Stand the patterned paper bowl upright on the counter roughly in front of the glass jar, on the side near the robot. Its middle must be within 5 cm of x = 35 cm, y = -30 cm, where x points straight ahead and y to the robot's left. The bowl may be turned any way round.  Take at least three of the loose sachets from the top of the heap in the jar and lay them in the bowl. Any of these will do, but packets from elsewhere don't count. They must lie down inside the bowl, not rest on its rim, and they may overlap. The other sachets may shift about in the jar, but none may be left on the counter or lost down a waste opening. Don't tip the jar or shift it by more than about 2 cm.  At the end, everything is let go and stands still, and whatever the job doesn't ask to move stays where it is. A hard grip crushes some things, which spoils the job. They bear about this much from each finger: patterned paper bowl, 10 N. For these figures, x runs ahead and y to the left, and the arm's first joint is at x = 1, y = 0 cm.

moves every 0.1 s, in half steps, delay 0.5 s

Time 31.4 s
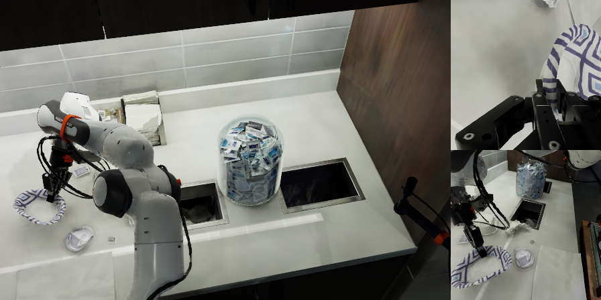C550 R364810456475569432479428434015e452732412

R501504501
R500504503
R499502501
R497502503
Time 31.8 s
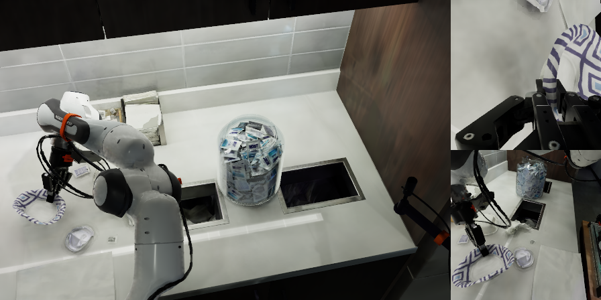C550 R365808455476568431478427435015e452730412

R496502501
R496502501
R496502501
R496502501
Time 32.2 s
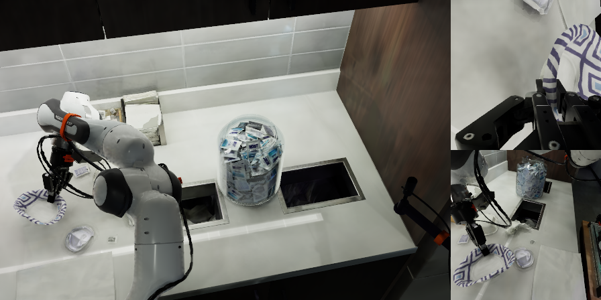C550 R366809455476568431478427436015e452730412

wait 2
R499500504
R499500504
R499500504
R511498500500502500500
R521496495
R541492486500508500500
R556488476500512503500
R577486466501518501500
R595484456501522501500
R581486453501518499500
R582484446501518499500
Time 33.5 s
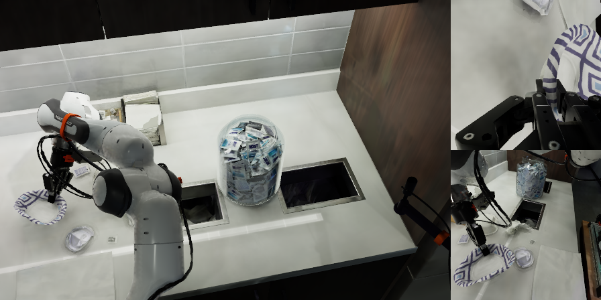C550 R366808455476568431477427436015e454728411

R578484439503520500500
R577484438503520500500
R584482436503522500500
R588482437504522499500
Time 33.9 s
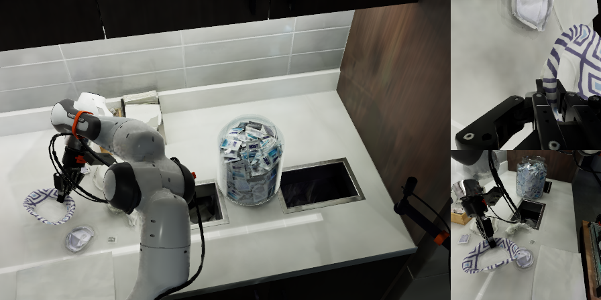C550 R375807454469567433473426438015e462720409

R587482439506522500500
R587482439507522498500
R584484439506522497500
R582486440506522497500
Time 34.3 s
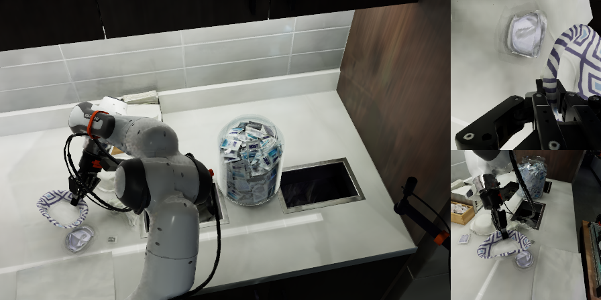C550 R387805449462566435467425443015e471708402

R582488443506522497500
R582490446506520497500
R581494448506518497500
R583496452506518497500
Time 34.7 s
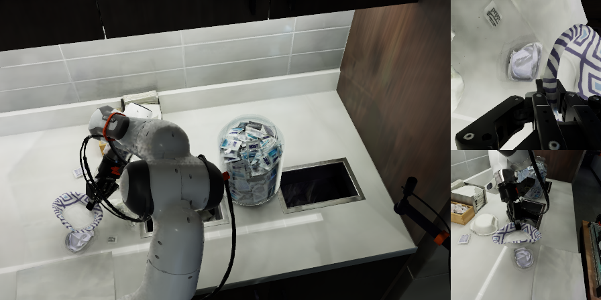C550 R401802444454566440461424447015e478697392

R584498453506518497500
R584498456504516496500
R585498457504516496500
R584496456503514497500
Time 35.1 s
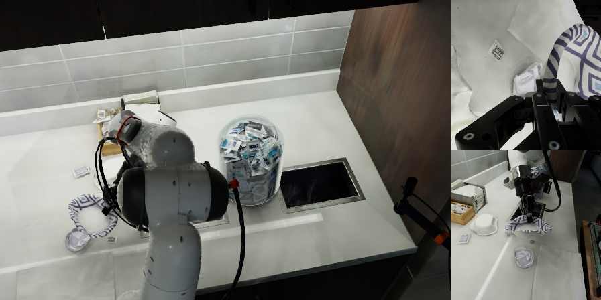C550 R415800439446565446455424453015e480688381

R581496456501514499500
R581494453499512499500
R581494453499514499500
R578494456497512500500
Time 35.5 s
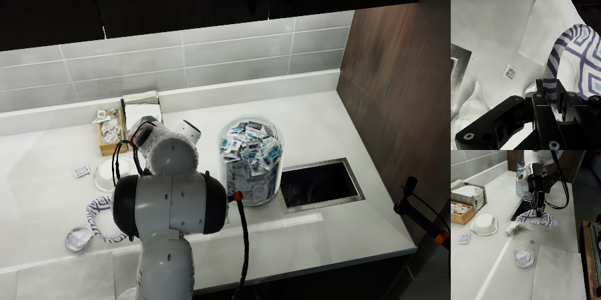C550 R429800435441566453450425457015e479683372

R577494457499512501500
R577494457499512501500
R576494459499512501500
R578496459497512500500
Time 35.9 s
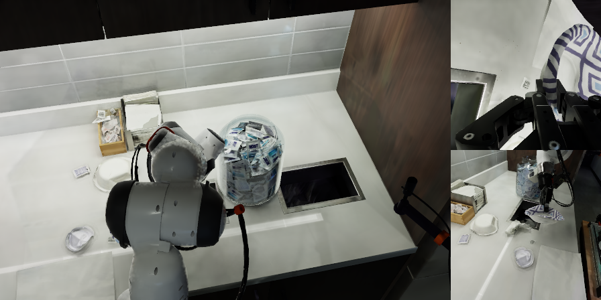C550 R445800431437567461445426462015e478680365

R581496462497512500500
R581498462496512499500
R584498464496508499500
R586500466496506499500
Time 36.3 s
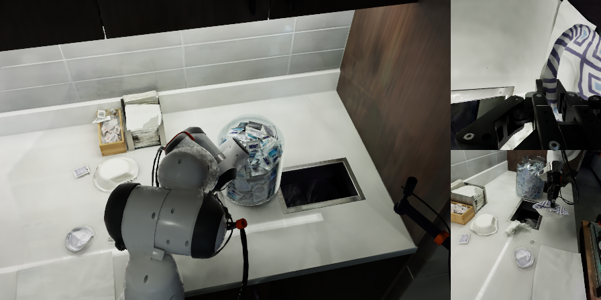C550 R457800428433567467442426466015e479679361

R583500469494504500500
R586498477494498500500
R589498486494494500500
R589500494493492502500
